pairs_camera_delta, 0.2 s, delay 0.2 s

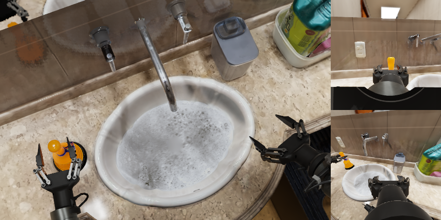R 249 43 1028, -51 -45 73, 78 -60 17, 89. L -289 87 1055, -25 -92 30, 97 -24 8, 73. Camera 1178, 0 -29 -96

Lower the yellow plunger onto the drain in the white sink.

L: position x=+7 y=+1 z=-11 rotation rx=-12.6 ry=+3.8 rz=-4.9 grip=+2
